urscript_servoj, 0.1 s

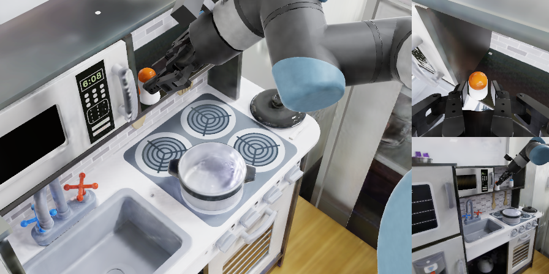R joints -221 -80 105 -136 -49 -60, 636 -161 259, 63 32 -70, 45 -89 0, 36. Camera 197 260 782, 43 -52 -74, -77 -63 0
servoj([-3.8564, -1.4023, 1.8401, -2.3718, -0.8547, -1.0508])
rq_move(148)

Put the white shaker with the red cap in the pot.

servoj([-3.8539, -1.3955, 1.8396, -2.3787, -0.8565, -1.0421])
